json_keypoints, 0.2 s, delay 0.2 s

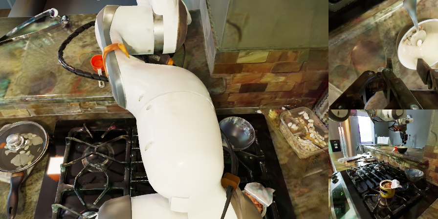R 797 17 290, 32 7 -95, 42 89 20, 42. Camera 150 -3 873, 61 -1 -79, -3 -100 -1
{"arm": {"points": [758.8, 9.2, 403.9, 784.0, -10.4, 284.1, 809.9, 44.8, 296.7]}}

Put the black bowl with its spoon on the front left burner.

{"arm": {"points": [767.3, 14.3, 360.0, 792.4, -5.4, 240.2, 818.3, 49.9, 252.8]}}
